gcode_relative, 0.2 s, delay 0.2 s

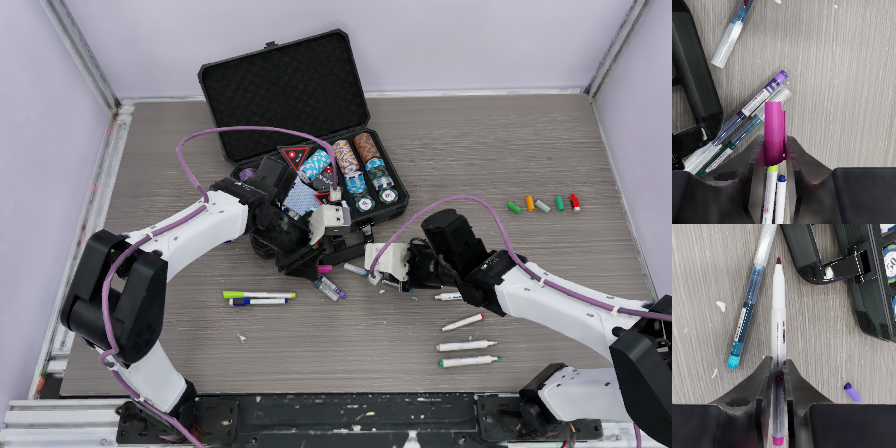R 257 -95 80, 40 58 -71, 89 -8 44, 9. L 250 70 84, -11 -66 -74, -97 -8 22, 13. Camera -159 8 951, 50 2 -86, -1 -100 -3

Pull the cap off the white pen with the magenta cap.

T1 G91 G1 X-0.3 Y-14.6 Z-0.3 A0.6 B1.0 C-3.0 S0.0
T2 G91 G1 X4.5 Y-18.8 Z-1.9 A-0.1 B-0.6 C1.7 S0.0
